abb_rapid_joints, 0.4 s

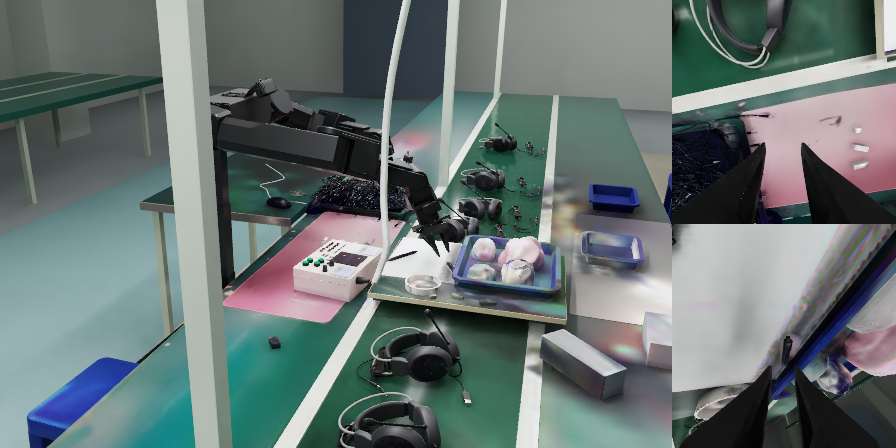R joints -84 -1 113 -38 -23 50 26, 643 -31 114, 45 -7 -89, 78 51 35, 26. L joints 30 -65 -39 114 66 28 -78, 380 354 158, 26 -5 -96, -17 -99 0, 40. Camera 954 -1725 812, -33 88 -34, 94 35 0
T_ROB_R: MoveAbsJ [-84.0,-1.4,113.3,-37.8,-22.8,50.1,25.6], vmax, fine, tool0;
T_ROB_R: g_MoveTo 25.9;
T_ROB_L: MoveAbsJ [30.0,-64.8,-39.1,114.0,66.0,27.8,-78.0], vmax, fine, tool0;
T_ROB_L: g_MoveTo 39.7;

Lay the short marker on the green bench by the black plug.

T_ROB_R: MoveAbsJ [-82.3,-4.0,113.4,-34.2,-18.7,50.4,23.2], vmax, fine, tool0;
T_ROB_R: g_MoveTo 26.8;
T_ROB_L: g_MoveTo 39.5;
